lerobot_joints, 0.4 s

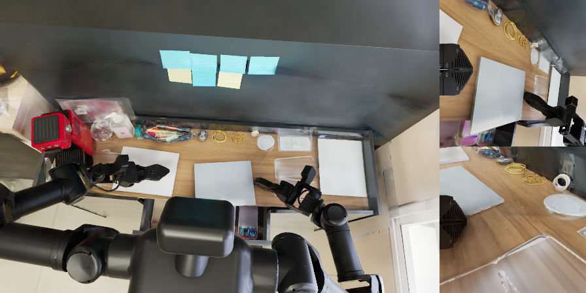R joints 31 -44 -12 -113 -121 46 -21, 316 -199 13, 38 68 -63, -31 -55 -78, 0. L joints 62 94 16 -116 47 -18 -23, 308 166 90, 27 -82 -50, -95 -31 0, 0. Camera 19 -48 1214, 34 1 -94, 8 -100 2
{"right_j1.pos": 30.8, "right_j2.pos": -44.0, "right_j3.pos": -11.7, "right_j4.pos": -113.5, "right_j5.pos": -120.5, "right_j6.pos": 46.5, "right_j7.pos": -21.4, "right_grip.pos": 0, "left_j1.pos": 62.1, "left_j2.pos": 93.5, "left_j3.pos": 15.6, "left_j4.pos": -116.5, "left_j5.pos": 47.3, "left_j6.pos": -17.9, "left_j7.pos": -22.9, "left_grip.pos": 0}

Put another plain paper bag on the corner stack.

{"right_j1.pos": 33.6, "right_j2.pos": -43.1, "right_j3.pos": -11.9, "right_j4.pos": -116.5, "right_j5.pos": -118.6, "right_j6.pos": 47.2, "right_j7.pos": -20.4, "right_grip.pos": 0, "left_j1.pos": 62.1, "left_j2.pos": 93.5, "left_j3.pos": 15.6, "left_j4.pos": -116.5, "left_j5.pos": 47.3, "left_j6.pos": -17.9, "left_j7.pos": -22.9, "left_grip.pos": 0}
